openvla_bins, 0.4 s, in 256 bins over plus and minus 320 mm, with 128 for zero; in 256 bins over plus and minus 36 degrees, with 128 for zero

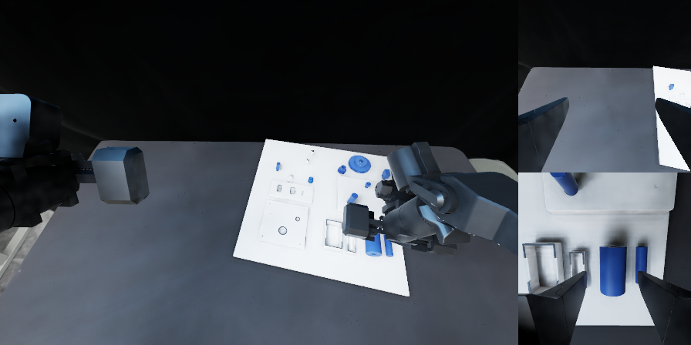R 259 137 478, 5 44 90, 98 17 -14, 50. L -220 -18 318, 5 -30 95, 100 1 -5, 86. Camera 537, -2 -58 -81

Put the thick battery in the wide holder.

129 131 133 128 127 127 130 128 128 128 128 128 128 255
